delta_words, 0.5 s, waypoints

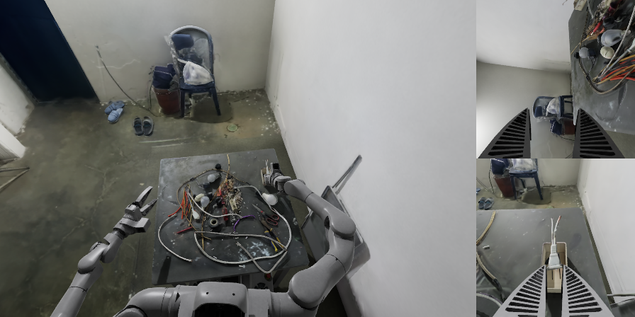R 203 1185 818, -7 74 67, 99 0 11, 25. L -427 1060 608, 31 22 93, 5 97 -25, 79. Camera 1281, 1 78 63, 100 -1 0

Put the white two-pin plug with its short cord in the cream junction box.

R left 1 down 34 tipaway 0 close 20 L right 0 cw 1 open 1
